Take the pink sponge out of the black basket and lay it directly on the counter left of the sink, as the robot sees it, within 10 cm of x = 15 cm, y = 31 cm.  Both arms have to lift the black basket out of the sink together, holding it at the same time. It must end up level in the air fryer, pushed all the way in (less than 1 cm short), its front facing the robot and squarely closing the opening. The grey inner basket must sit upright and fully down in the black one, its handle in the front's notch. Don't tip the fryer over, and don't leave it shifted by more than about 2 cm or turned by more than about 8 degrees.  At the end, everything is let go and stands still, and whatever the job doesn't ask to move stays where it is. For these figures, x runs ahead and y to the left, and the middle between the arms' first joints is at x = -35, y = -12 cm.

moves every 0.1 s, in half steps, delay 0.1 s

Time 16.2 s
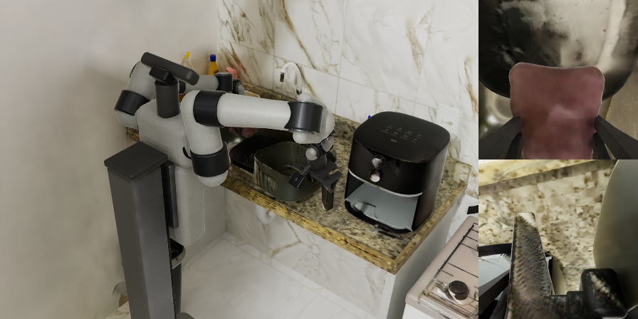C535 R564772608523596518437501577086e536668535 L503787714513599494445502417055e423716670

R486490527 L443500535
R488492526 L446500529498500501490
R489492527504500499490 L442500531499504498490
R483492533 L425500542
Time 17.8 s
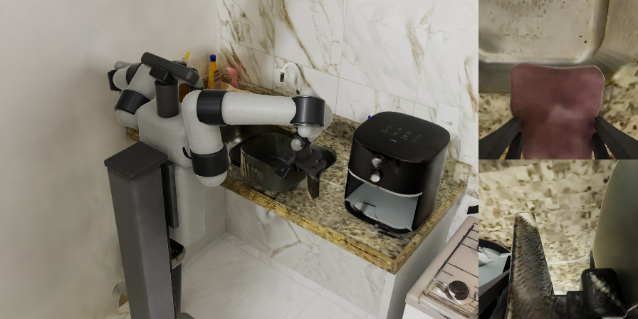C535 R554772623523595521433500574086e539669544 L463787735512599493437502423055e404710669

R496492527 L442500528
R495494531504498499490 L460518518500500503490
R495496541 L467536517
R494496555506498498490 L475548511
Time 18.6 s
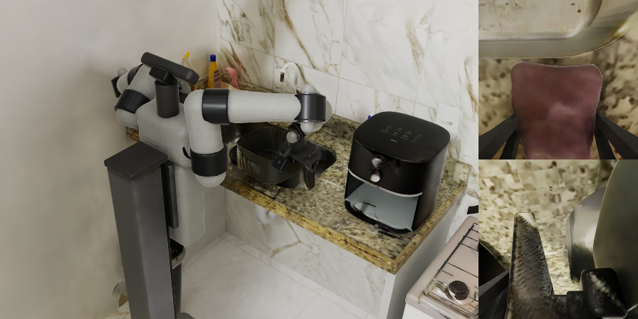C535 R552774637523595522430501572086e542673556 L450797741511599490435500424070e407715669

R497498549504496499490 L496496508
R499494548 L494466502
R498494541 L495436497
R497496537503498500490 L493422498
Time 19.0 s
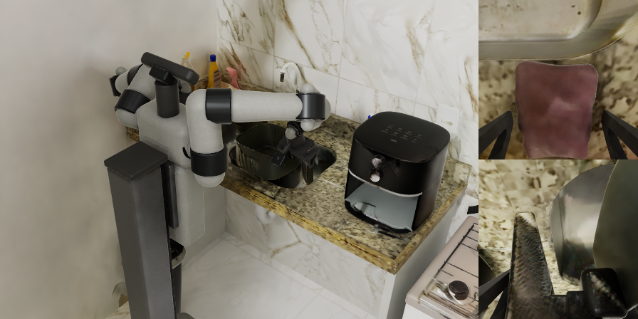C535 R552775645524594524429500570086e542676562 L450794740512599491435501424079e404713669

R497496537 L499432483505500503494
R498496538503496500490 L509452458505502506494
R497494537e503514516 L514466454507502505500
R496494535e503514516 L517478455510500505491
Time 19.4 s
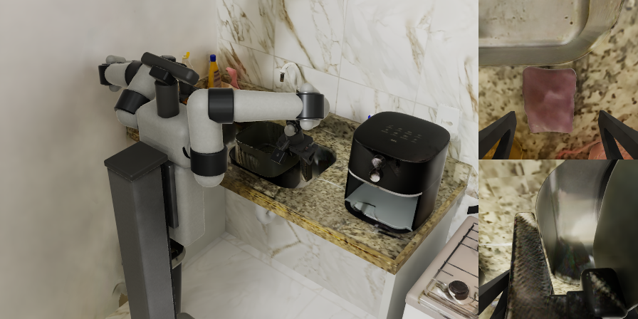C535 R551776650524594523428501569086e542678567 L452782735510599493434502425073e397704667

R498496535504498499490 L520484452511500507491
R501498533 L529488447510504505495
R498494535 L530492446510504505491
R497492539504496499490 L526492447512502505491
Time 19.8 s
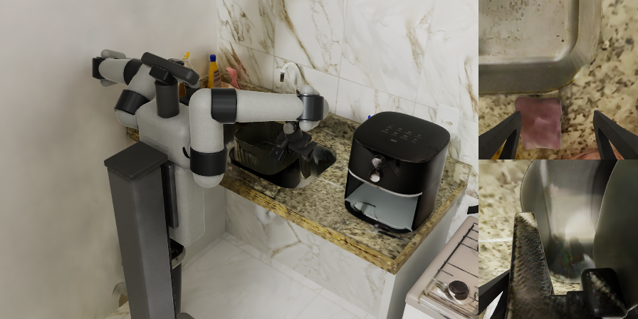C535 R551777656523594524427500568086e543681570 L458780723506600498433503426064e393698665

R498492538 L527490448511502504500
R497494537 L527490448511502504491
R497494539504496499490 L527490448512502505491
R497494539 L530492446511504507500
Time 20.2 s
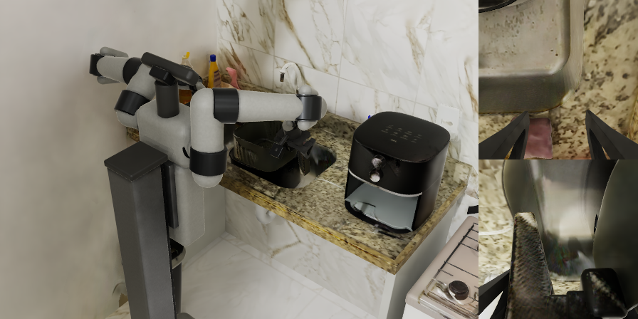C535 R550777661523594525426500567086e542683575 L464780711503600504431505427050e392695664

R495494538 L533490446510504505491
R497494537 L538490442510504505491
R498494538503496500490 L536492441510504505500
R498492538 L537494438508504504492
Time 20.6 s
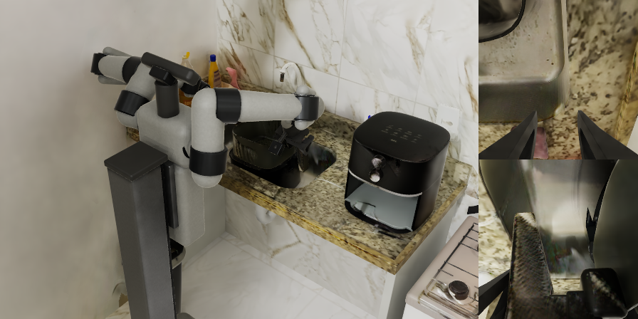C535 R550778668524594526425501566086e541686580 L470778698497599512429507429036e394696664

R495494538 L538492439508506504491
R494494536506496500490 L535492445508506504495
R493492526 L526492465505502503500
R495492522 L519492473504502502491e525492505
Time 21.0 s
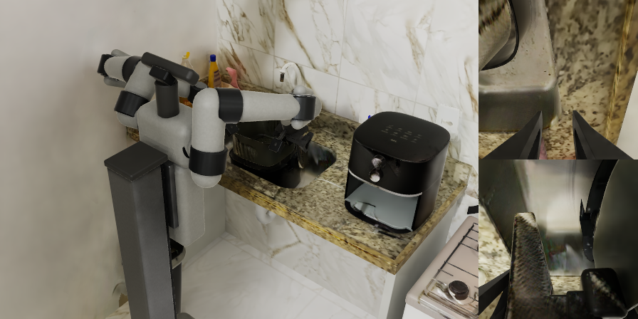C535 R550779673524594526424501565086e539688584 L476778687494598517427508432027e399697666

R497490524 L518494475506502500491e525488505
R498488525 L519494476506502500500
R495490522 L517494483
R496490519 L514494486504502502500
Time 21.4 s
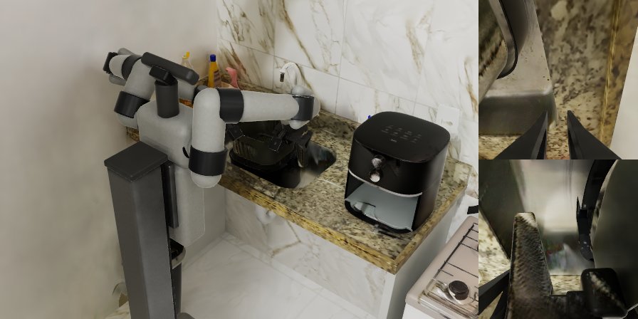C535 R550779676524593526424501565086e538689586 L480777681494598520426509433017e404697667

R497490518 L507498486
R499490517 L508498488
R497490515 L506496492503500500500
R497488515 L505498490
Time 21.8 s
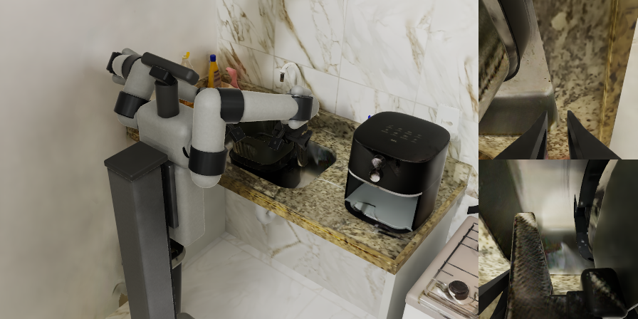C535 R550779677524593526424501564086e538690588 L481777679493597521426509434017e406697667

R497488515506498500490 L505498490504500502500
R499488517 L504498492
R497488515 L505498493
R496488514
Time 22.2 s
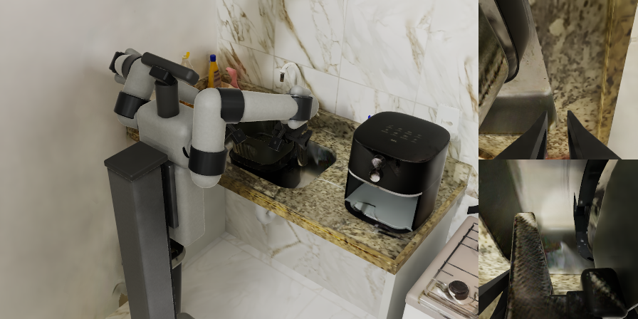C535 R550779678524593526423502564086e538690588 L482777677492597523426510434017e408697668

R498488513
R499488511
R500488513
R501490510
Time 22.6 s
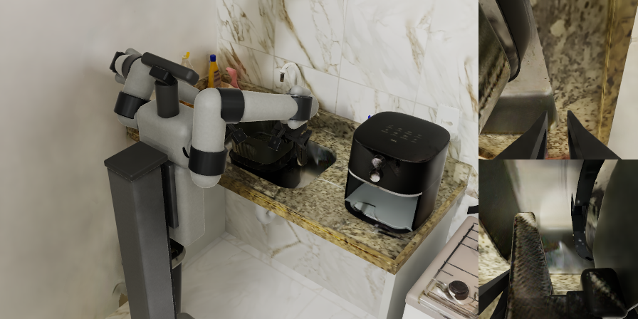C535 R549779678524593527423501564086e537690588 L482777677492597523426510434017e408697668

R501492507
R501494504
R500496503
hold
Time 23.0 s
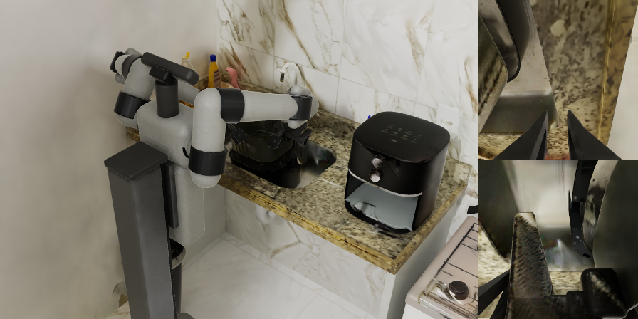C535 R549778679523593528423500564086e537690589 L482777677492597523426510434017e408697668

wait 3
R501528507
R503558513
R498566510
R490574501
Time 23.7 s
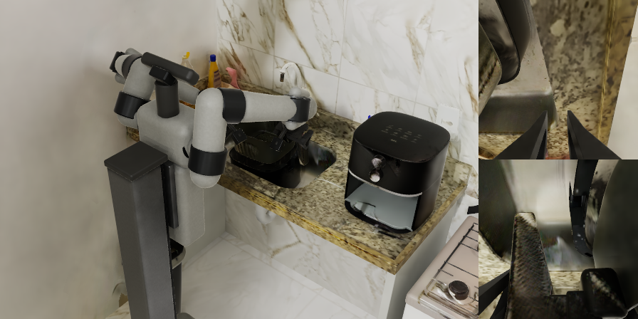C535 R551783681525592530423500564086e536694591 L482776677492597523426510434017e408697668

R491576502
R490568501
R490568495
R493570498
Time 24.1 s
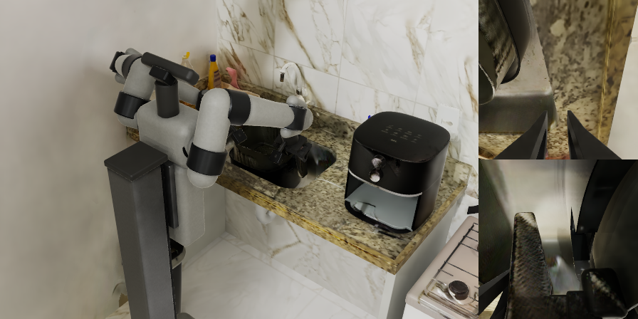C535 R551796682524593529423500564086e534702595 L482776677492597523426510434017e409697668

R490562498 L514518520
R486548496 L527536538
R489538499 L534548547500502500500
R491536502 L535550541
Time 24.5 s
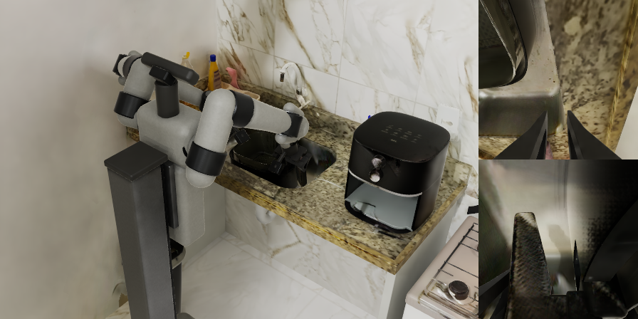C535 R551806681524593529423500564086e532708597 L485781682491597523426509434017e411700668

R492526499 L522528523
R489526496 L521526516
R490524498 L523532518
R489526499 L525536521
